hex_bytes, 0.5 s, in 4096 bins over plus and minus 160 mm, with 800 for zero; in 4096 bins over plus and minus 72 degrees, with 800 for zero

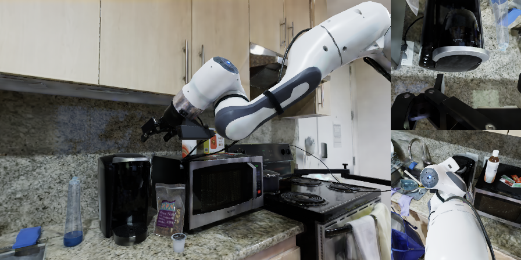R -139 1 663, -64 55 55, -65 0 -76, 88. Camera 375, 0 -5 100, 100 0 0

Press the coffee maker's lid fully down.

done
